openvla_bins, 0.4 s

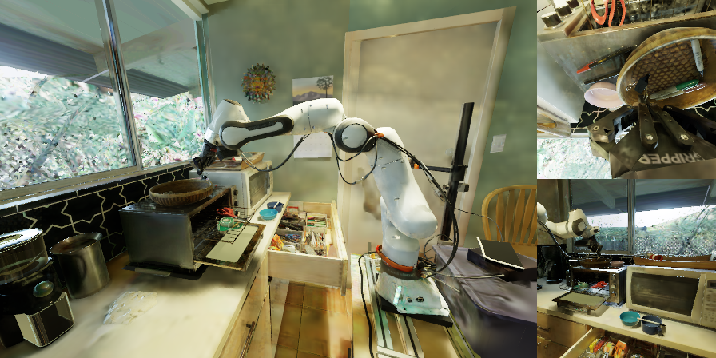R -310 -31 879, -51 75 42, -39 24 -89, 2. Camera 521, -3 -97 -23

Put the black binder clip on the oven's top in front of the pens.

128 128 128 128 128 128 0
